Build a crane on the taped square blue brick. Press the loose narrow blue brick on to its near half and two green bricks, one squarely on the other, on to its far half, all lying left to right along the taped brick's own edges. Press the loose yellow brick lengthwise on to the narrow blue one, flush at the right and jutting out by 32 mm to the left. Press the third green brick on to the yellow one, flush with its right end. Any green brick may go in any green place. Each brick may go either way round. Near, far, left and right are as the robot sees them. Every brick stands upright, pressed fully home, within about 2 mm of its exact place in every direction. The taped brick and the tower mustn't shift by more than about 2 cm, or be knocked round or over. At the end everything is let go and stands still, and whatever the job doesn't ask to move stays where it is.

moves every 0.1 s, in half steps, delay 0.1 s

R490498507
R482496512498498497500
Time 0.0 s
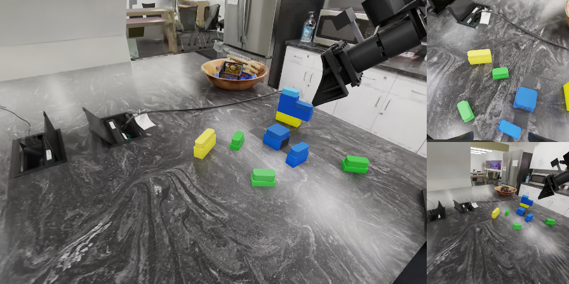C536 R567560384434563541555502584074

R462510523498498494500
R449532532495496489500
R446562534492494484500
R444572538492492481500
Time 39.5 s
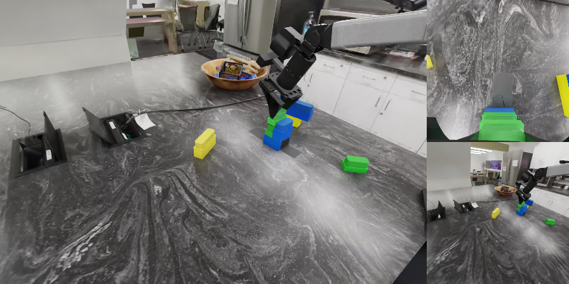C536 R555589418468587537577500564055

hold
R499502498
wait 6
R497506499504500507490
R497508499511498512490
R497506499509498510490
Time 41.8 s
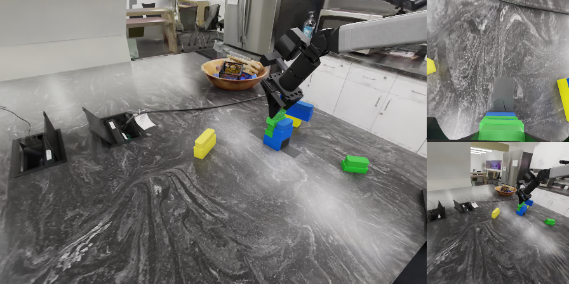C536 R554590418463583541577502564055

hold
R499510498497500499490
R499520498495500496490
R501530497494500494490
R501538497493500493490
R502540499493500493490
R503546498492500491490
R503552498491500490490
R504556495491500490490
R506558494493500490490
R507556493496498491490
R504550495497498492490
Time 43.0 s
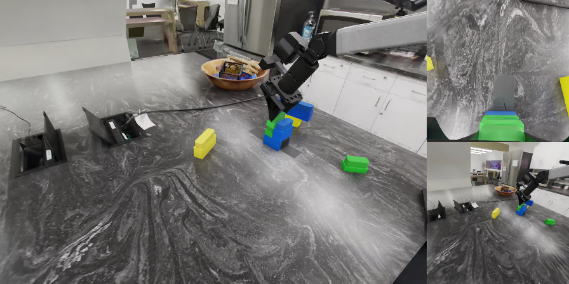C536 R555593418464584540577502564055

R504542495497498492490
R506532494497500492490
R506528494497500492490
R506528494496500491490
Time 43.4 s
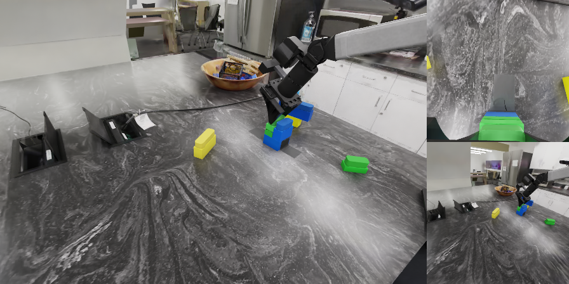C536 R555595418464584540577502564055

R504526495494500492490
R504524495496498493490
R503522493496498493490
R503518493496498493490
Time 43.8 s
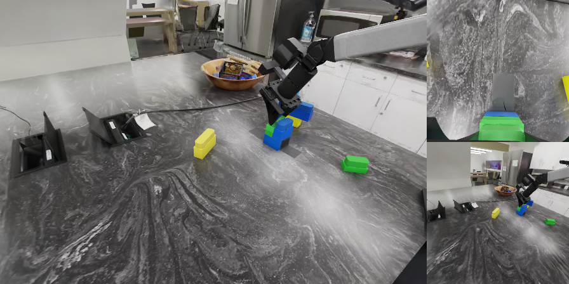C536 R555596418465584541577501564055

R504518495497498495490
R504518495497498495490
R504518495495500496490
R504518495495498496490
R501506497499500498490
R500494500501500502490
R500494500501500502520
R500492500501500502520
R499478498503500505516
R498462501506500508500
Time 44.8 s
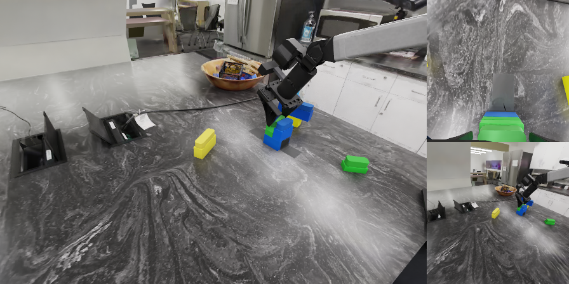C536 R555596418465585541577500564076

R498442501509500510500
R498422501513500515500
R500398500518500519500
R498378501521500524500
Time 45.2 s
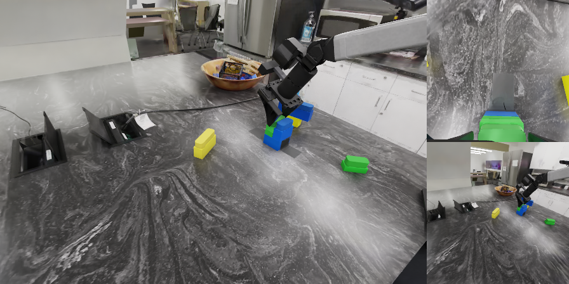C536 R555595418465584541577501564074

R473390492510510529500
R446416481495520532500
R424450474482528534500
R418474471476534536500
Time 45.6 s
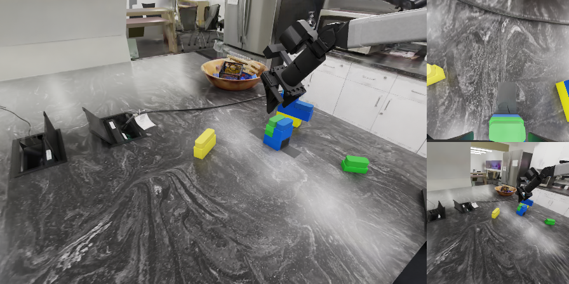C536 R551583416458579546579506561074

R423498472469540533500
R431506472466542532500
R428498476466544535500
R427488477468544538500
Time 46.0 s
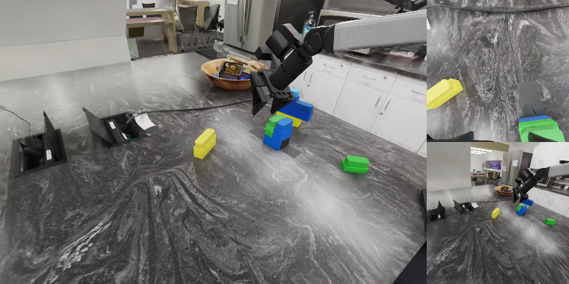C536 R541587412458580543587521545074

R423482479468544538500
R420482482468542538500
R417482484468542538500
R418484483468542538500
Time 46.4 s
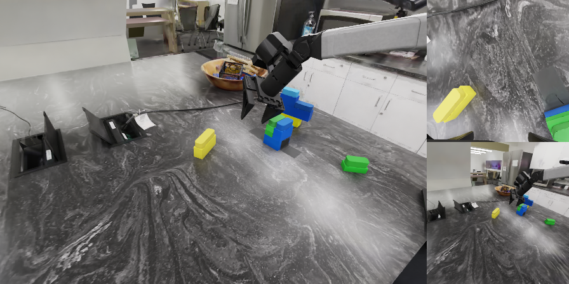C536 R533591408458582539591536523074

R416482482468544538494
R411480483468544538494
R407480483468544538500
R406480486468544538500
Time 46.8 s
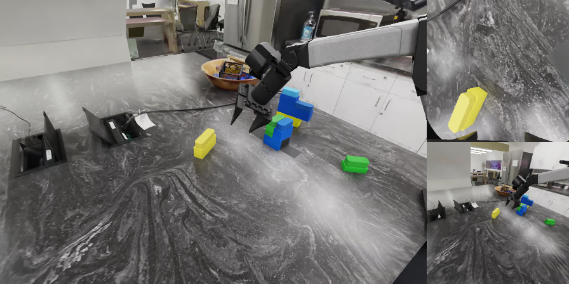C536 R524596404458584535589546498066

R428472493476532533500
R433472497479528529500
R437468499482526527500
R437470499483524526500
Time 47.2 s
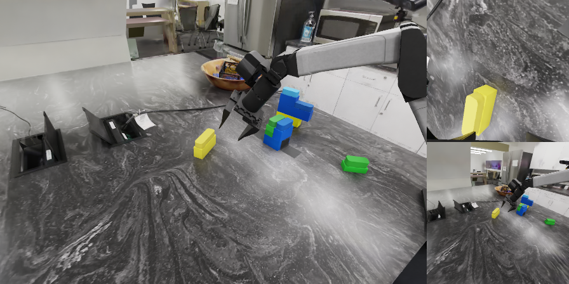C536 R516600401456584532583551478068

R443474495484520523500
R456474496487514521500
R461472500492512520500
R465470505495508518500
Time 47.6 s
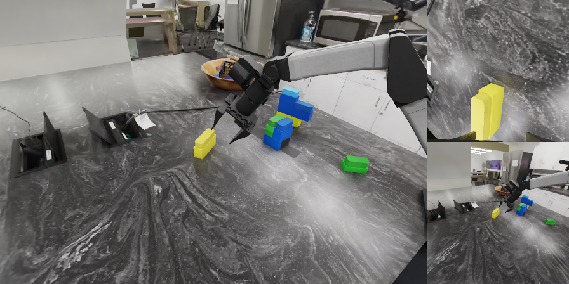C536 R511602399456585530579553468068

R461470507495508518500
R460474505495506518500
R462474504495506518500
R465472502497504517500
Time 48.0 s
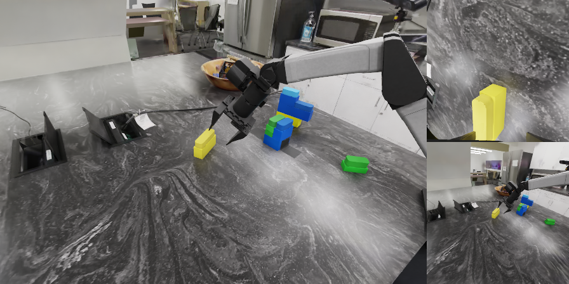C536 R508603399456585529577553464068

R466466504498504516500
R469462504500502517500
R475460505500502517500
R477460506500502514500
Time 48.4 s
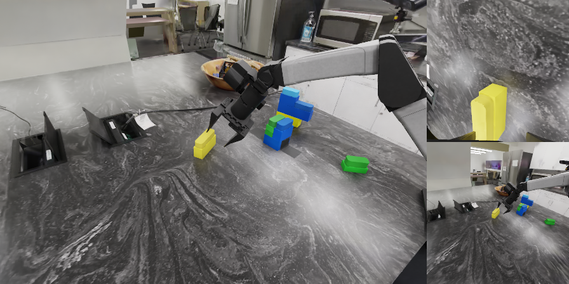C536 R507604399455585529576553462068

R479462505500502514500
R479462505500502514500
R482466505500502514500
R486470505501500512500
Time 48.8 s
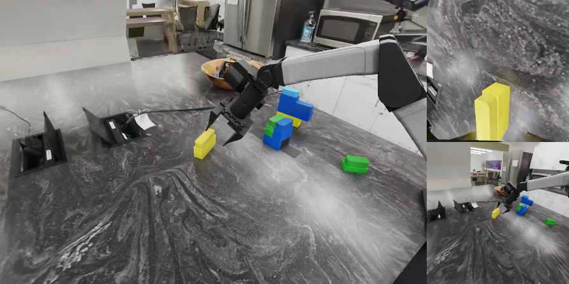C536 R506603399454584529575555462068

R491474504501500509500
R495478503
R498480504
R501484504
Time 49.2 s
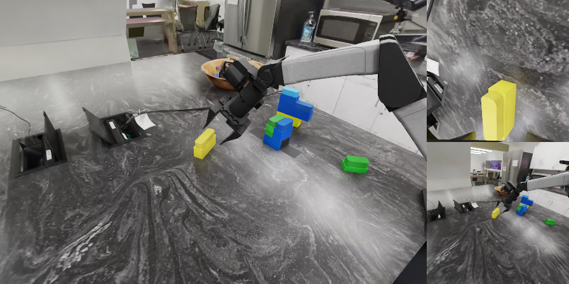C536 R504602399451582528573557461068

R502486503
R504488502
R504488502
R504490502
R503492501
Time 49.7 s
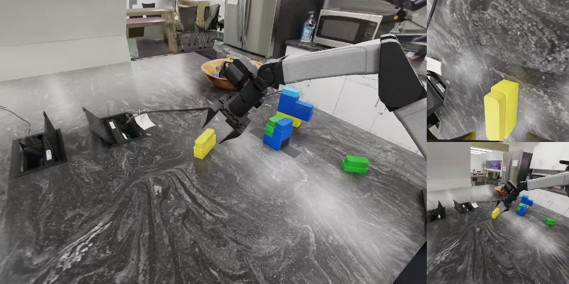C536 R504600399450582529572558462068

hold
R503506501
R503508501
R502508499
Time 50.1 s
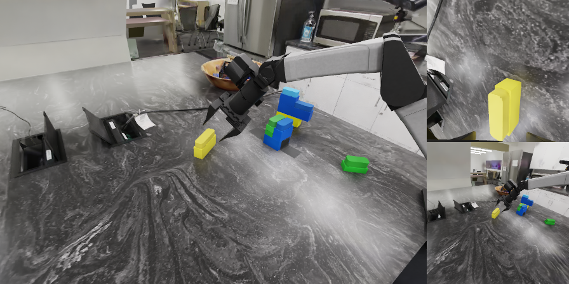C536 R503599399449581529571559462068

R502508499
R502508499
R503508501
R502508499
R494518499
R486528500501498497500
R480538506
R475548510
R482556505498498494500
R485564503497498492500
R485562503498498494500
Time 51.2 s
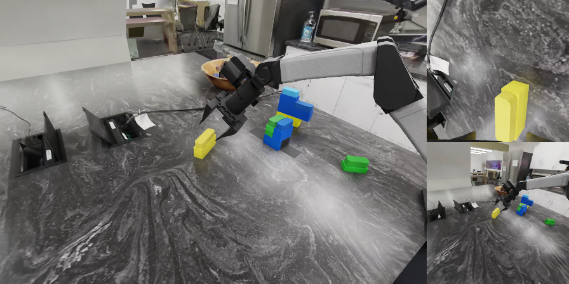C536 R501600401448580530571560462068

R485556503498498494500
R488548501
R488546501
R490546499
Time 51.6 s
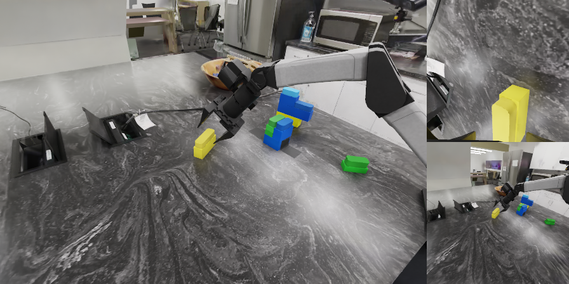C536 R499603402448580530571560462068

R488550501
R488554501498498494500
R492554498498498494500
R495550496498498494500
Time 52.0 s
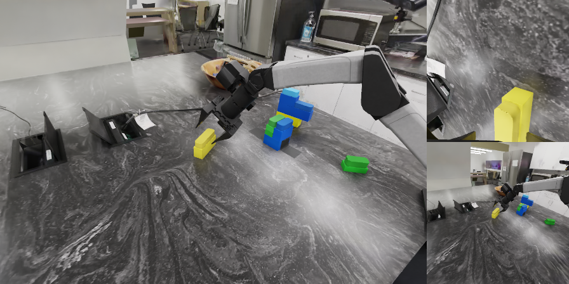C536 R497604403448580530571560462068

R495544496498498494500
R495540496
R495540496
R497540495498498494500
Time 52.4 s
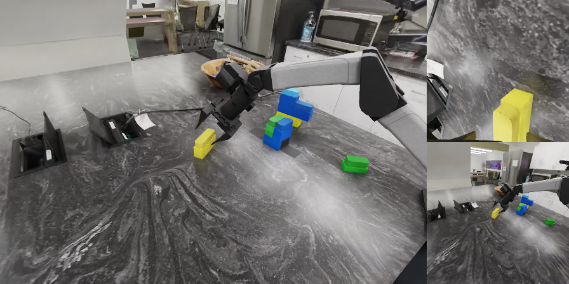C536 R497605403448580530571560462068

R497542495498498494500
R498538494498498494500
R501526494
R499508496
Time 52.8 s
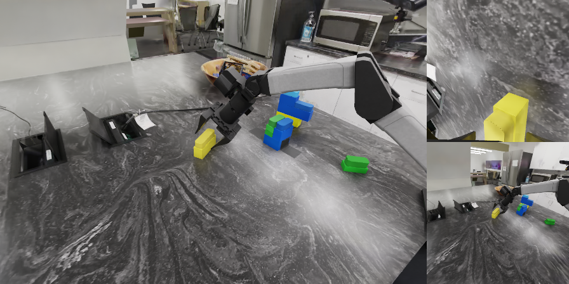C536 R497610403450582529572558462068

R499494498
R498492501
R498492501
R498492501
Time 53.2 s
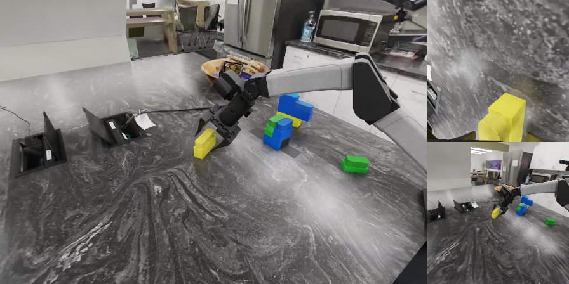C536 R497611402450582528573557462068

R498492501
R498492501
R498492501
R498492501
R498492501
R498492501
R498492501
R500494500
R500492500
R498494501
R500494500
R500494500
R500494500500500500460
R500494500500500500460
R500494500500500500460
R502502499500500500475
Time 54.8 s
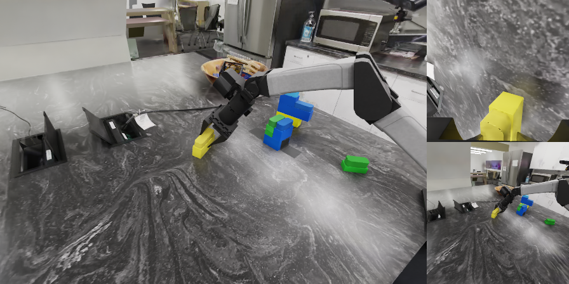C536 R496609402449581529572559463035

R505516497498500497483
R506516498498500497484
R506516498498500497484
R506516498
R506516498
R506514498
R506514498
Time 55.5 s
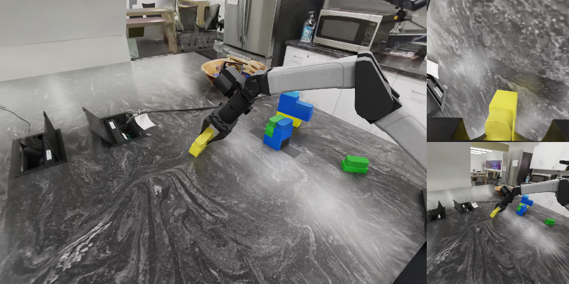C536 R496608403448581529572559463030

R506514498
R506514498
R506514498
R506514498
R508500497
R509484496
R514460493496502493490
R519436492494502492490
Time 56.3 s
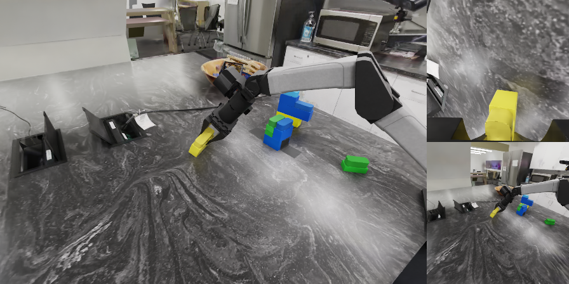C536 R496608402448581529572559463030

R522396490496504493490
R517360493
R534344496501508504490
R555338496499512503490
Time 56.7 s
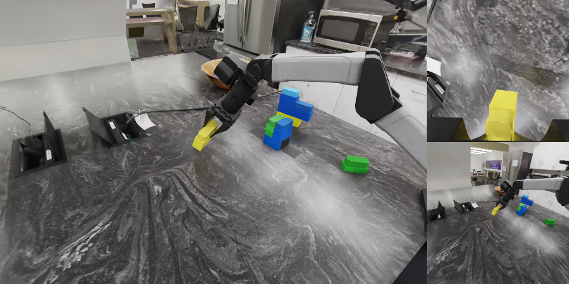C536 R499598401453584527575554461030

R578362501496516498490
R585374508495518496490
R589388517497520495490
R598414523493522490490
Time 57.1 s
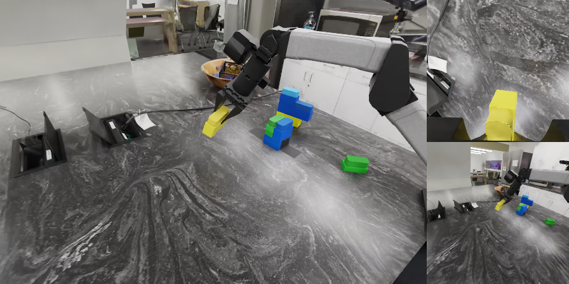C536 R509584398458587526576549457030

R602432523492522488490
R603442517491522487490
R573448511494516492490
R570450511495516496490
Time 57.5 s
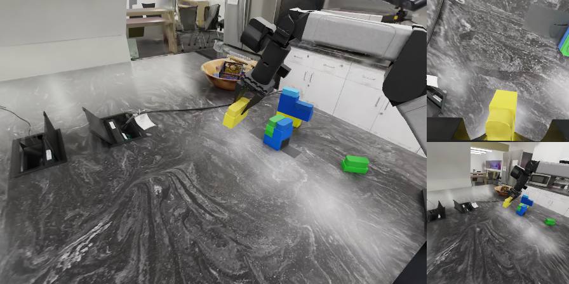C536 R523579401469592524576539448030

R576452512497518499490
R589446515497522499490
R566438519503518505490
R560436525506520508490
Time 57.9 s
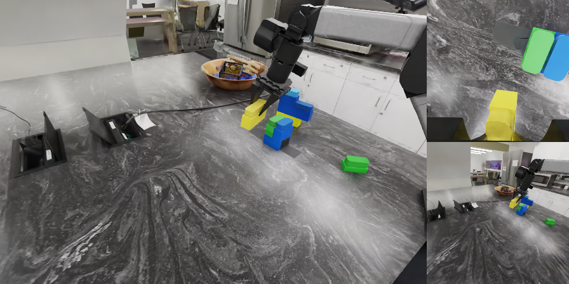C536 R536579401479596520575529440030

R565446521504520507490
R576456519502522503490
R556454522504518507490
R550460524506518506490
